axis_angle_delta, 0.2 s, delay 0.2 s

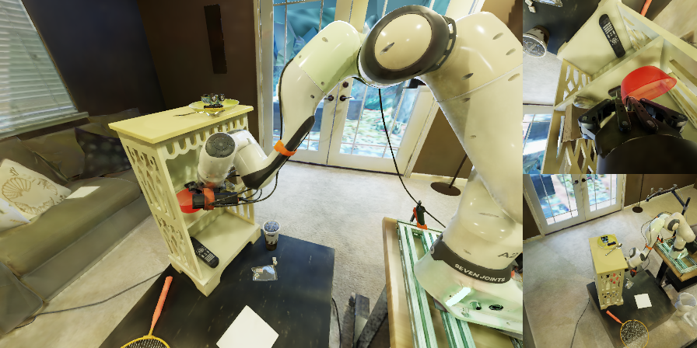R 766 40 457, 55 -28 -79, 67 71 21, 6. Camera 295 474 902, 39 -76 -52, -90 -44 -4

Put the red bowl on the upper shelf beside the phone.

position: 0.8 0.3 -1.3; rotation: -0.60 -0.30 0.74 1.5; gripper: 0.0
